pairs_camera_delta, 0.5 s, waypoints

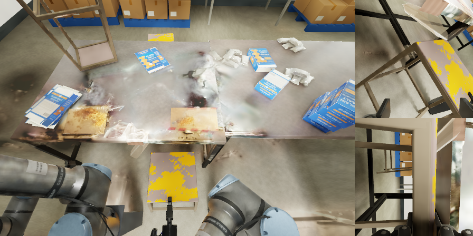R -41 449 813, -2 -85 52, 1 -52 -85, 27. L -381 298 780, 79 0 61, 60 8 -79, 87. Camera 1428, 1 -52 -86

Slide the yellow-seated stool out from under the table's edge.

R: position x=+1 y=+32 z=-20 rotation rx=+0.4 ry=-0.4 rz=-0.9 grip=-27 | L: position x=+0 y=+0 z=+0 rotation rx=+0.1 ry=+0.1 rz=+0.0
